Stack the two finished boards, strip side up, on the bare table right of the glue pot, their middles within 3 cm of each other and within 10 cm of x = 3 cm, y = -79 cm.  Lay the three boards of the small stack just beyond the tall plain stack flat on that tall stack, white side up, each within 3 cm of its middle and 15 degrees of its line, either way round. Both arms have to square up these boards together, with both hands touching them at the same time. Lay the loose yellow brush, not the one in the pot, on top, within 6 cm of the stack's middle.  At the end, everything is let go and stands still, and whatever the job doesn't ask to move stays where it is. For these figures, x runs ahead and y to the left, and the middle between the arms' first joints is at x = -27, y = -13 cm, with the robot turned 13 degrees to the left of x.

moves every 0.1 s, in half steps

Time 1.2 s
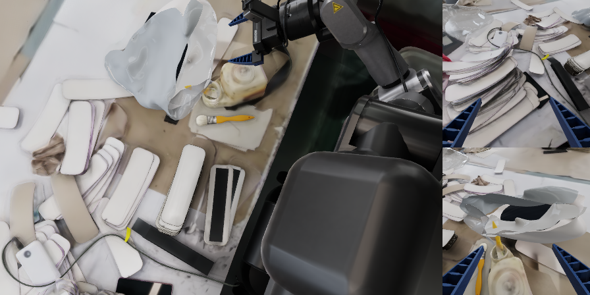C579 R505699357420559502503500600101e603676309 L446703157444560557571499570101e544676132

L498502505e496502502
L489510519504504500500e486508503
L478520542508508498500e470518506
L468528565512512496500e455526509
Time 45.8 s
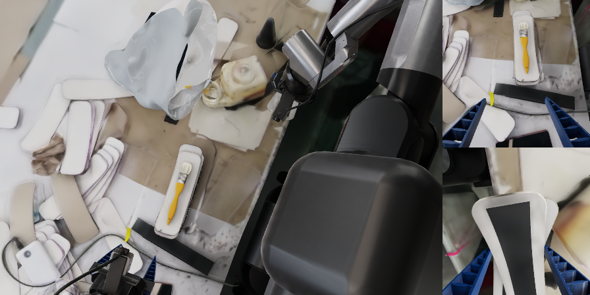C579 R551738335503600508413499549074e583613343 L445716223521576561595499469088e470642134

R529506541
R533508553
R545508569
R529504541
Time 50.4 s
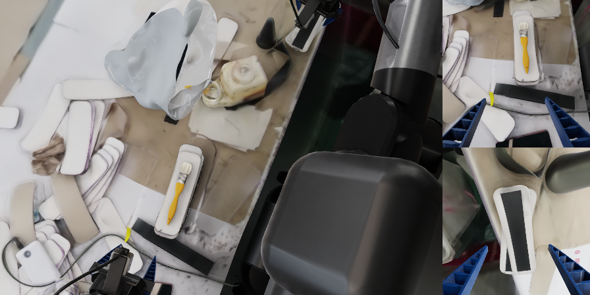C579 R572736400505600508418499558089e580622345 L445716223521576561595499469088e470642134

hold
hold
hold
hold
hold
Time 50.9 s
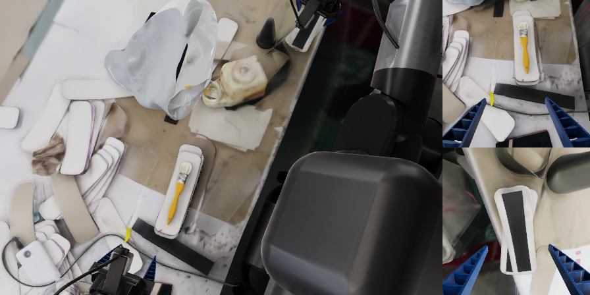C579 R572736399505600508418500558089e580622345 L445716223521576561595499469088e470642134

hold
hold
hold
hold
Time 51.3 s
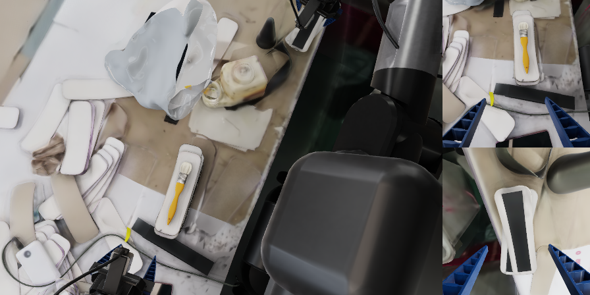C579 R572736399505600508418500558089e580622345 L445716223521576561595499469088e470642134

hold
hold
hold
hold
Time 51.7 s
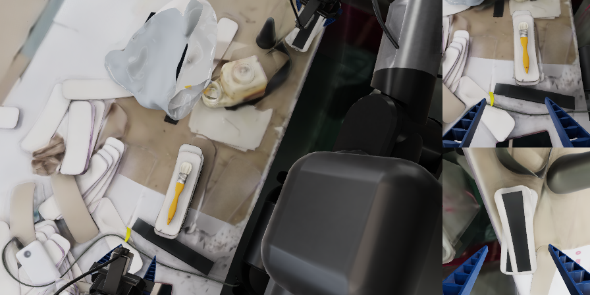C579 R572736399505600508418500558089e580622345 L445716223521576561595499469088e470642134

done
